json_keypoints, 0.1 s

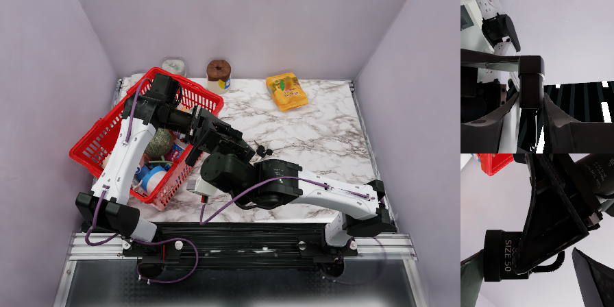R 205 70 414, 82 41 -41, -1 71 70, 103. L 215 61 407, -15 -95 -28, 94 -23 26, 24. Camera -151 56 973, 47 -2 -88, 0 -100 2
{"right": {"points": [107.0, 21.2, 462.9, 205.4, 26.4, 371.0, 204.6, 113.9, 457.1]}, "left": {"points": [234.0, 174.4, 440.5, 236.1, 55.6, 413.1, 194.9, 65.6, 401.6]}}

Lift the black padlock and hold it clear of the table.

{"right": {"points": [97.6, 14.8, 466.6, 196.0, 17.8, 374.1, 195.2, 107.9, 459.4]}, "left": {"points": [233.0, 174.8, 442.5, 223.0, 58.3, 413.8, 204.2, 62.9, 408.5]}}
